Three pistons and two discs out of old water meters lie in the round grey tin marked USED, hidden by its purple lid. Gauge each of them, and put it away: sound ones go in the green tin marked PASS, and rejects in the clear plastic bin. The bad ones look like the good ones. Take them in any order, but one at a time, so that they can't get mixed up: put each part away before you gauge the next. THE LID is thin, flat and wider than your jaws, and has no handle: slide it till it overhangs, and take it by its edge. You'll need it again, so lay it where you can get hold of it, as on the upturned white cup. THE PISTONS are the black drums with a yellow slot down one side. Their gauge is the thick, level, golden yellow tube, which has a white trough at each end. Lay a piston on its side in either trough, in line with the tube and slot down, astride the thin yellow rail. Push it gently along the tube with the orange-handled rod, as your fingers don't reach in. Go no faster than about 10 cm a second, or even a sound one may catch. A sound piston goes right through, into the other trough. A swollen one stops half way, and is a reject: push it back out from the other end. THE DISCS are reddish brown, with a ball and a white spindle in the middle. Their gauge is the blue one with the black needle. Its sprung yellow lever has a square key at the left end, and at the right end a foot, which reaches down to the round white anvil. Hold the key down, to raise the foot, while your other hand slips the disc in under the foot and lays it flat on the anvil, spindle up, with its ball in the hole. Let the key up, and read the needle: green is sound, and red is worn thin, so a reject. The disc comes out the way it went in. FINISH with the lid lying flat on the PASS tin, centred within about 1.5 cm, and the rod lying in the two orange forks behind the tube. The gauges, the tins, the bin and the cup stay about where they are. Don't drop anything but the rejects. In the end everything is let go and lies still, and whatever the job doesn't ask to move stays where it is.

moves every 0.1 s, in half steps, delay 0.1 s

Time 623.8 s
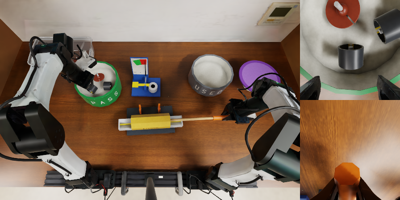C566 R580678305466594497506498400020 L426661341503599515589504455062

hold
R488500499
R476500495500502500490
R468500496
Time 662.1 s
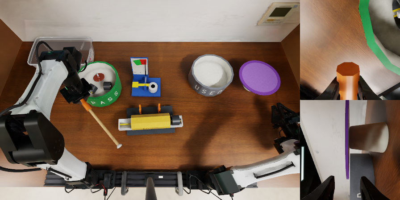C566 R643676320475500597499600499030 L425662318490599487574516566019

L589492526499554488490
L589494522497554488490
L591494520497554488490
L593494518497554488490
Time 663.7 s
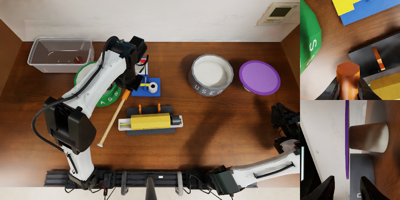C566 R643676320475500597499600499030 L477657330494600504590507458019

L594512490496558492490
L593514486496558492490
L595516484496558492490
L595518482496558492490
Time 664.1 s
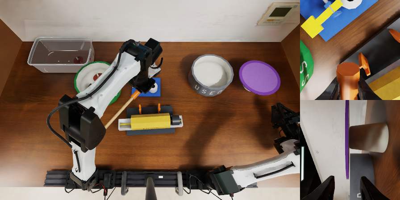C566 R643676320475500597499600499030 L488658330496600506577507437019

L595520482496558492490
L595524480498558492490
L595526478498558492490
L593528472498558492490
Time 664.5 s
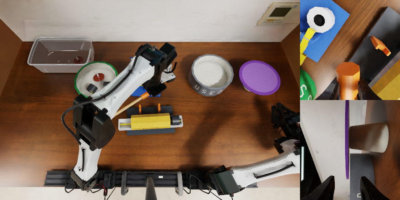C566 R643676320475500597499600499030 L500660329498600507557507418019

L593530470496558492490
L588534464496558494490
L584536464496556494490
L565528469496542494490
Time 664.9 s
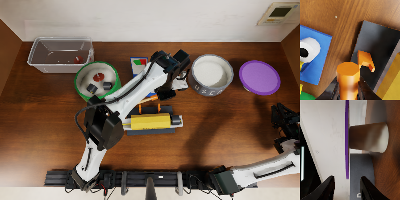C566 R643676320475500597499600499030 L513665325502600508528507404019

L557526471496534492490
L553526475496526492490
L549530472494522494490
L545536468492520496490
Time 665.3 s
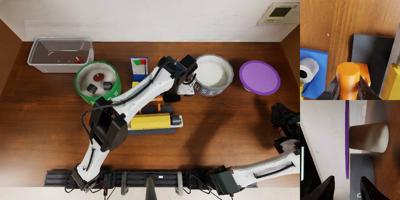C566 R643676320475500597499600499030 L519667324505599510513509401019

L537532472492516496490
L529532475490512498490
L521534475488508501490
L521538475488506501490
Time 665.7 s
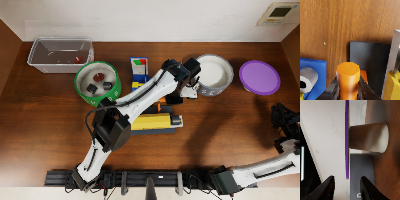C566 R643676320475500597499600499030 L522669323505599510507509401019

L521536477488506499490
L523534475488506499490
L521532475488506499490
L521528477490504498490
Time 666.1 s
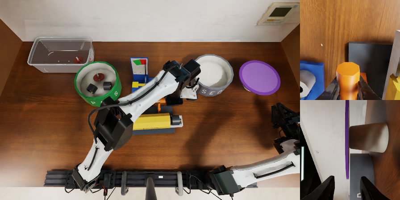C566 R643676320475500597499600499030 L522671323504600508507508401019

L521522477490504498490
L521518477490504496490
L521518477492504496490
L521516477492504496490
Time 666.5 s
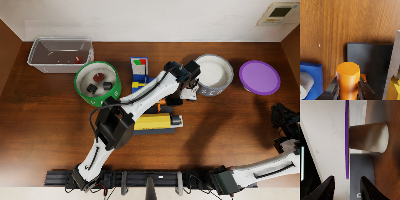C566 R643676320475500597499600499030 L522673323504600507506507400019

L517514481492504496490
L509512488494502498490
L504506496
hold
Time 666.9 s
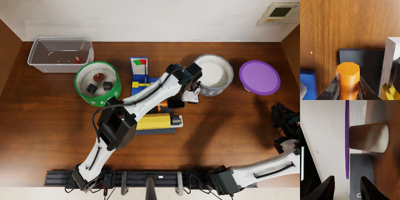C566 R643676320475500597499600499030 L524675320505600504505504400019

hold
hold
L498510500500500502490
L498518500498500504490
L498522500
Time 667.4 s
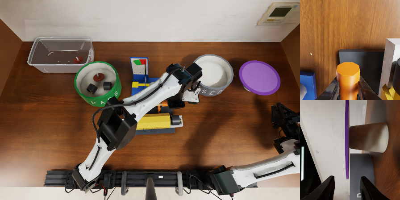C566 R643676320475500597499600499030 L525675320506600503505503400019

L496526498496500506490
L498522500496500504490
L498518500
L500516502498500504490
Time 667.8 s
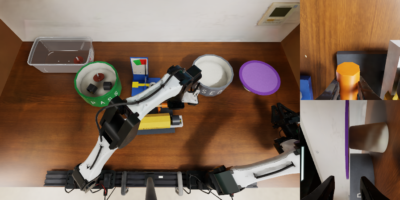C566 R643676320475500597499600499030 L525679320503600501504501400019

L498516500
L498514500498500504490
L498506502
L498504502
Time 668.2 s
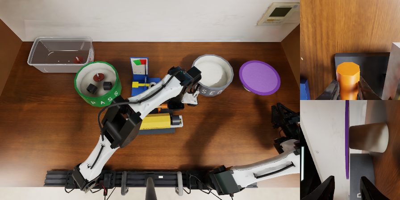C566 R643676320475500597499600499030 L525681320502600500505500400019

L498504502
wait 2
L498502502
L500502502
hold
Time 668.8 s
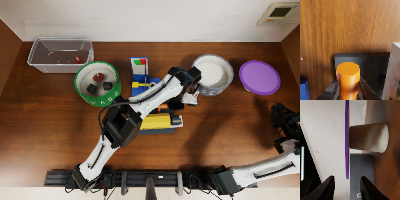C566 R643676320475500597499600499030 L525682320502600500505500400019

hold
hold
hold
L500500502500500500520
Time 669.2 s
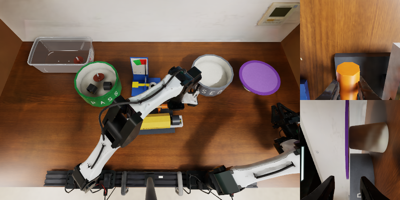C566 R643676320475500597499600499030 L525682320501600500505500400019

L500500502500500500520
L498494502502500500513
L500484502
L502462504506500494500
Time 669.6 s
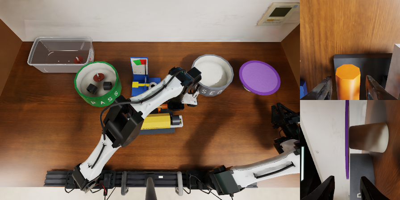C566 R643676320475500597499600499030 L525683319501600499505499400038

L504440508510500490500
L504410502511498487500
L504380498513498483500
L497352486513498481500
L495338474511498481500
L488350465509498484527
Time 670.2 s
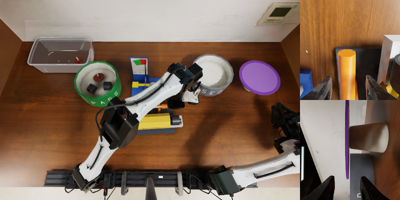C566 R643676320475500597499600499030 L524673319502600501504501400038

L486370459507496484527
L474392449503496486512
L465404440501494488500
L456430426498494490500
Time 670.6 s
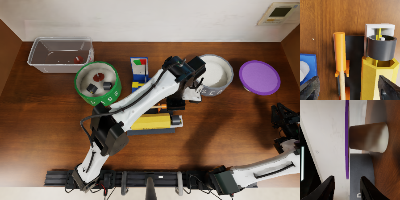C566 R643676320475500597499600499030 L521657314506600504504504400064

L454454416496494492500
L466490423498496492500
L483514435499496488500
L504534456499496488500
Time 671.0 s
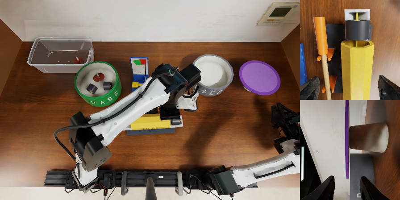C566 R643676320475500597499600499030 L515654303508600504505503400064

L517542469499496488500
L529542487500496490500
L534540494498496492500
L538544502496498494500
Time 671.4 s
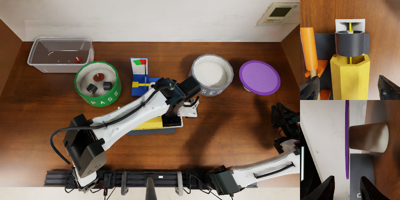C566 R643676320475500597499600499030 L520662301513599506505506400064

L534554502494498500500
L528542499494498500500
L522524499496498498500
L518512499496498496500
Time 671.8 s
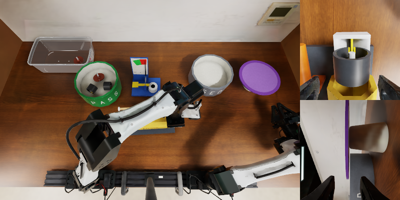C566 R643676320475500597499600499030 L523671302511599504504504400064

L516512499496498498500
L512514497
L512512495496498498500
L510508496496498498500
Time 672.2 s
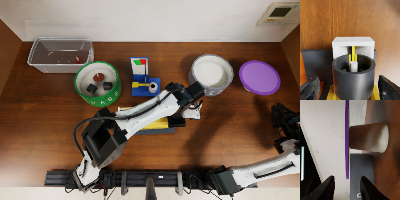C566 R643676320475500597499600499030 L525675303509600503504502400064

L510510496
L510510496496498498500
L510506494
L508500494
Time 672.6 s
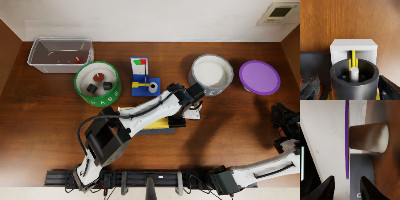C566 R643676320475500597499600499030 L525678303508600502504501400064

L508494494
L508494496
L508494496
L508492496
L506494494
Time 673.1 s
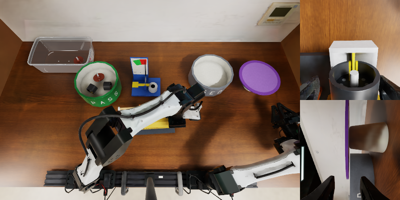C566 R643676320475500597499600499030 L525679302508600501504501400064

L506494496
L504494498
L500494498
L500494500
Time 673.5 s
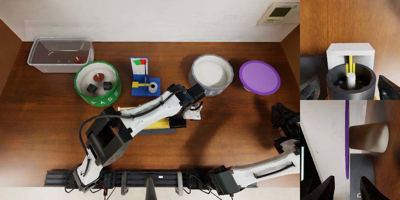C566 R643676320475500597499600499030 L526679302509600500505500400064

L500494500
L500494500
L500494500
L500494500
L500496500
L500494500
L500494500
L500496502
R495498518 L500496502500500500469
R490498535500498498500 L500496502500500500469
R490498541 L500496502500500500486
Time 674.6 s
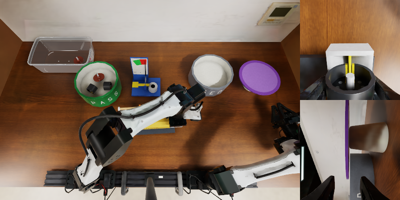C566 R643676320475500597499600499030 L526679301509600500505499400046

R488496549 L498496506502498502490
R498494536 L498494506504500502490
R505494522502504496500 L496492506504500500490
R509494512502504496500 L496482504504500498490
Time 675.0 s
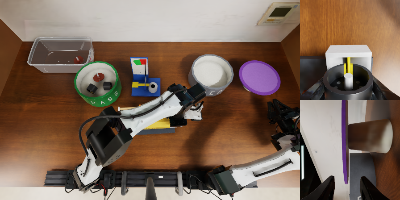C566 R640676325473501596498600499030 L527678301510600499505499400044

R508496510 L496472502504500496490
R506496510 L496452502508500492490
R504496510 L496438502509500488490
R502496510 L502422506513500483490
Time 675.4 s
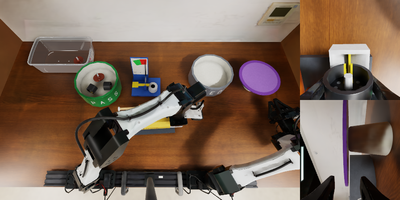C566 R641676325475501597499600499030 L527674302513599502505501400044

R500500506 L504418510515500483490
L504444508512500489490
L494442508506502494490
L482434507
